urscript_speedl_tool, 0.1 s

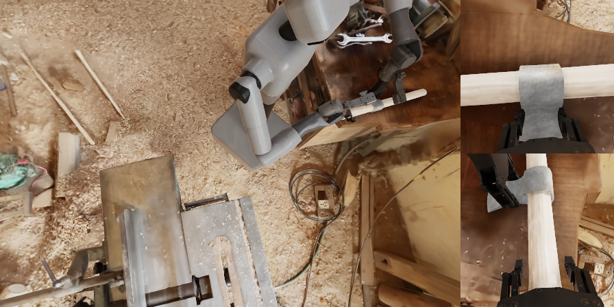R 591 1017 438, 71 67 22, 29 0 -96, 58. L 710 1029 522, 7 97 -23, -95 0 -30, 49. Camera 1079, 0 97 22, 100 0 0

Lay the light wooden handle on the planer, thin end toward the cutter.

speedl(in_tool([0.043, -0.021, 0.055, 0.03, 0.01, 0.03]), a=5) # right
rq_move(50) # right
speedl(in_tool([0.000, 0.000, 0.000, 0.00, 0.00, 0.00]), a=5) # left
rq_move(199) # left
